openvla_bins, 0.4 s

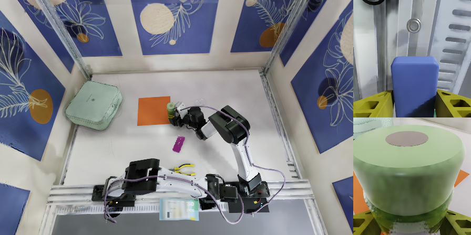R -23 -23 1086, -76 -34 55, 60 -68 42, 50. L 130 366 871, 6 50 87, 14 85 -50, 36. Camera 959, -3 -51 -86

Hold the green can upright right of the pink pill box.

179 170 93 126 109 96 119 84 85 142 128 119 113 81
